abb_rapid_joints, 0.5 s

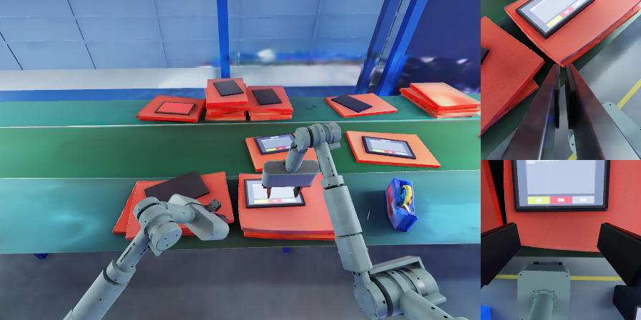R joints 156 -102 -97 -66 -5 105 10, 651 -144 208, 30 1 -95, 3 -100 0, 88. L joints -114 -97 138 -115 0 91 -8, 540 56 205, 46 -41 -79, -66 -75 0, 5. Base. Camera 117 0 807, 77 0 -64, 0 -100 -1
T_ROB_R: MoveAbsJ [156.4,-102.1,-96.5,-66.4,-5.4,105.2,9.7], vmax, fine, tool0;
T_ROB_R: g_MoveTo 87.5;
T_ROB_L: MoveAbsJ [-114.5,-97.5,137.9,-114.7,0.4,91.0,-8.0], vmax, fine, tool0;
T_ROB_L: g_MoveTo 5.0;
Set_base [0.0,0.0,0.0];

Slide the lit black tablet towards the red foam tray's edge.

T_ROB_L: g_MoveTo 3.8;
Set_base [24.1,2.3,0.2];
